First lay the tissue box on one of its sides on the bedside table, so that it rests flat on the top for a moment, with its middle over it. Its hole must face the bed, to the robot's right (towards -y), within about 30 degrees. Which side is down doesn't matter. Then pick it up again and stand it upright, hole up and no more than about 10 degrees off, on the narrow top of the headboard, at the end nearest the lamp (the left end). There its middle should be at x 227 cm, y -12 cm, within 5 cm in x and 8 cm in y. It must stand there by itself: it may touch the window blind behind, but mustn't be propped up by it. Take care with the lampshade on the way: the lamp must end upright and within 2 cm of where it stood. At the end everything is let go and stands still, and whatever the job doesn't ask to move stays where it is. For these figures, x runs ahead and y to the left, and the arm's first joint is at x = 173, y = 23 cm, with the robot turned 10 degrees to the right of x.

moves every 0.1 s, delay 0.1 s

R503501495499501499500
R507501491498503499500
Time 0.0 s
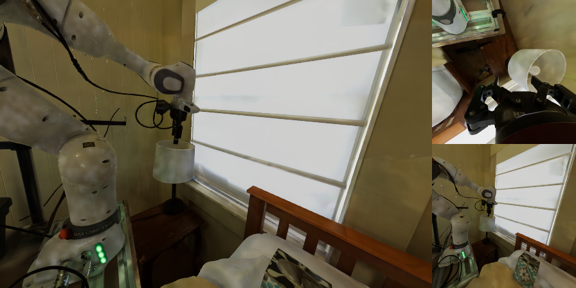C512 R452538420479595523464471589088e386461315

R516503479496506497500
R524504467494509495500
R521503469494508496500
R521502465494510496500
R522502461493511495500
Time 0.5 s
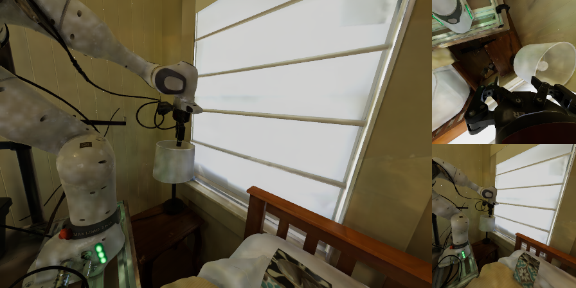C512 R458540414484597520469476592088e384461316

R523502457492511495500
R524502455492512494493
R524502454492512494493
R525502453492513494495
R517501463494510496500
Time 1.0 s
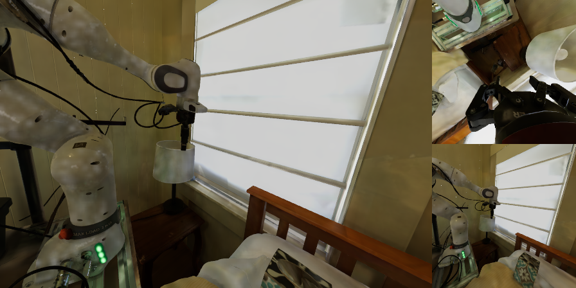C512 R469541400492599513480486597081e380463318

R517501463494510496500
R519502462493510495500
R523503457492512495500
R518502466494510496500
R519502466494510495495
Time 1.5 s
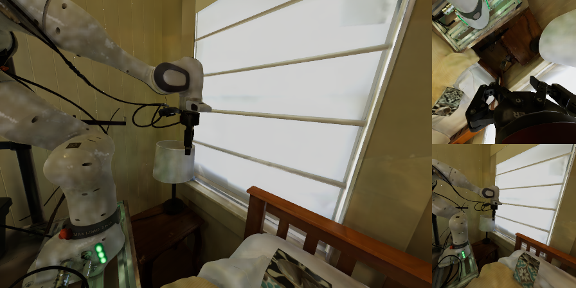C512 R477543387498600505492495600083e376464321

R522502464493510494495
R525503461493511494500
R528504459493512493500
R530504458492512493500
R530505459492512494500
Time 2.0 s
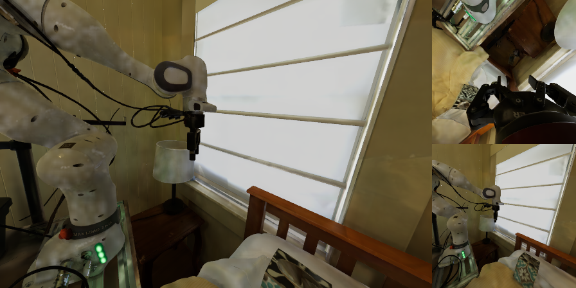C512 R485544374504600497504503600077e375463325

R530505459492512494495
R531506459492512494495
R531506460492512494500
R531507460492512494500
R531507459492512494500
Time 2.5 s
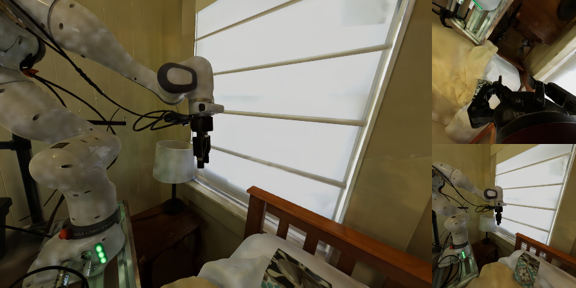C512 R496546359511598486519512597072e376462332

R532507459492513494500
R523504470494509496500
R524504471494509496494
R527503469493510495494
R531502464492511495495
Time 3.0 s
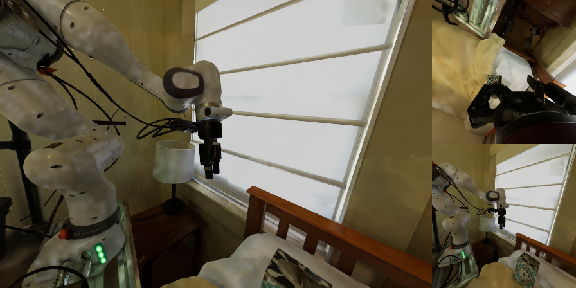C512 R505549347514596477532518593069e381459337

R533503461492512495500
R535503460491512495500
R534503463492511495500
R534504464491511495494
R535504463491511495494
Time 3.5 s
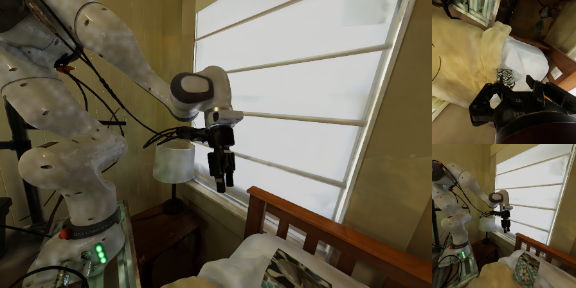C512 R514551332516593466546523586066e390455342

R535505463491511495495
R536506462493510495500
R536507462494509496500
R535507463494508496500
R536509463495506497500
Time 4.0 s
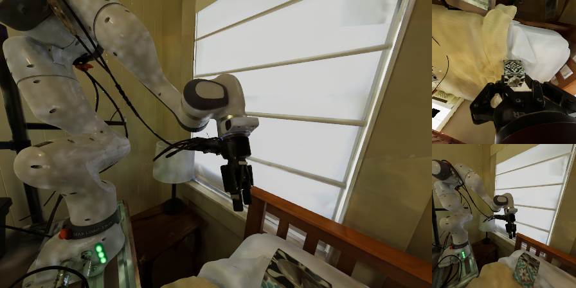C512 R524554318517588456557527577060e402453344

R535510464497504498500
R533510467498503499500
R525506476
R523506479
R520505482
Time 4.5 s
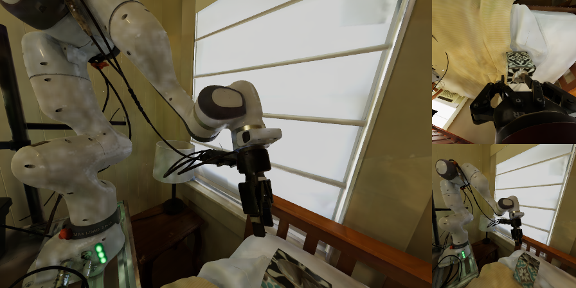C512 R533558307516587453561529574060e415452343

R519504482
R517504483
R515503485
R514503486
R513502487
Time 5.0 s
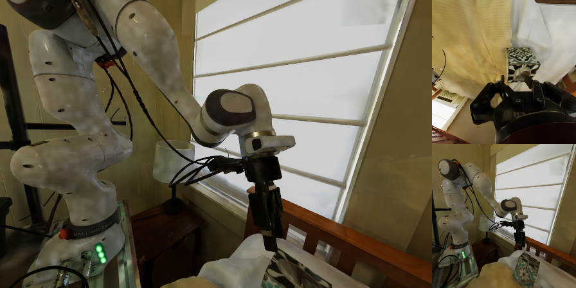C512 R537560302516587453561529574060e421452341

R512502488
R512502488
R511502489
R509500491
R508499493
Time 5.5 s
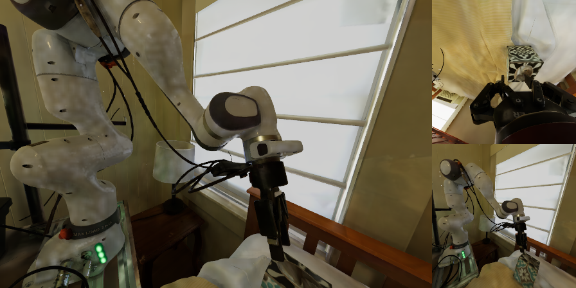C512 R539562300516587453562529573060e424452340

R507498495
R507497495
R506497495
R505498496
R503499497
